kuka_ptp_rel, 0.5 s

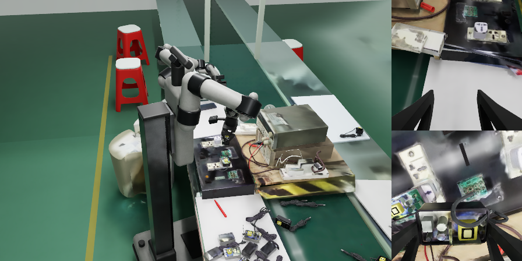R joints -80 54 -100 -136 -14 21 -60, 271 -46 198, -9 7 -99, 60 80 0, 69. L joints -22 87 -33 -95 40 -31 -83, 400 303 225, -14 -77 -62, -98 17 0, 46. Torso joints 705. Base. Camera -471 -1369 1277, 32 76 -56, 92 -39 0

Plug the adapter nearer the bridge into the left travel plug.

R: PTP_REL {A1 0.97, A2 -15.48, A3 3.13, A4 6.86, A5 1.36, A6 0.70, A7 -1.68}
R: GRIP(27.4)
L: GRIP(45.7)
SET_base({forward 0.0, left 0.0, turn_left 0.01})
